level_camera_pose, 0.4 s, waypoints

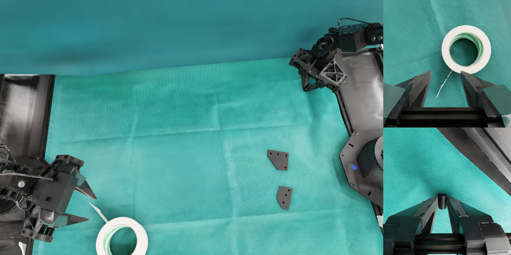R 335 765 489, 0 100 -1, 74 -1 -67, 10. L -219 606 105, 55 83 -13, -24 0 -97, 37. Camera 780, -2 91 42, 100 2 0
R584691372500600499574499433010 L445652276555583487476500403037

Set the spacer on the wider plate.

R580679366500600500572500431000 L445652276555583487476500403038
